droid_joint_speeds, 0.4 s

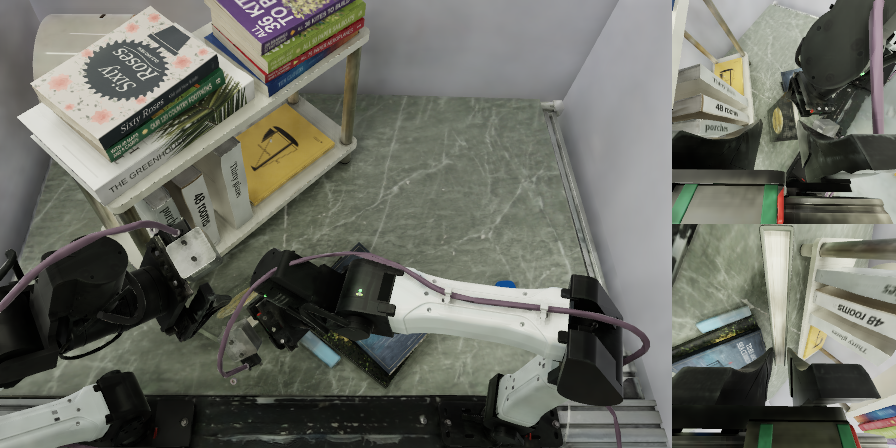R joints 74 88 72 -39 10 -66, 166 49 179, 33 49 -81, 59 56 58, 18. L joints -58 37 64 -52 -7 5, 122 139 310, 56 -71 -42, -82 -56 -13, 52. Camera -180 6 957, 52 -4 -86, -1 -100 4

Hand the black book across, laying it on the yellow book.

[0.00, 0.01, 0.01, 0.00, 0.01, 0.01, 0.95, 0.00, 0.00, 0.00, 0.00, 0.00, 0.00, 0.40]
